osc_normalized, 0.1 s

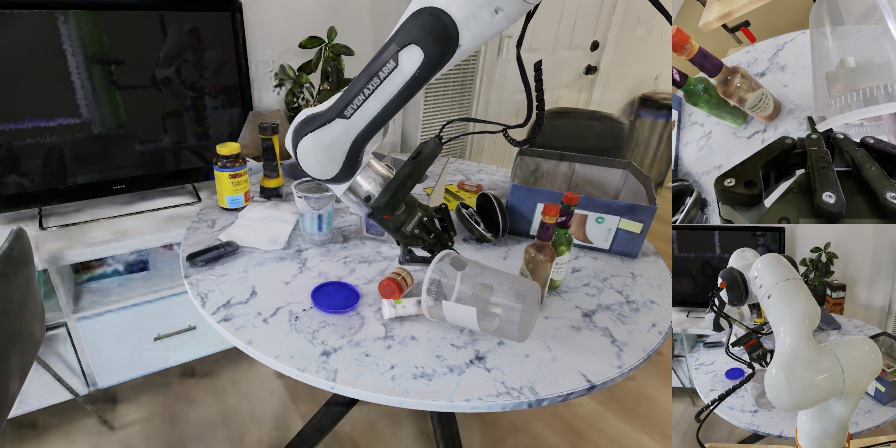R 475 69 88, -71 -43 -57, -12 86 -50, 6. Camera 152 596 460, 69 -56 -46, -63 -77 1

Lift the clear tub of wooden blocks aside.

[-0.043, -0.007, -0.002, -0.003, 0.000, 0.003, 1.00]
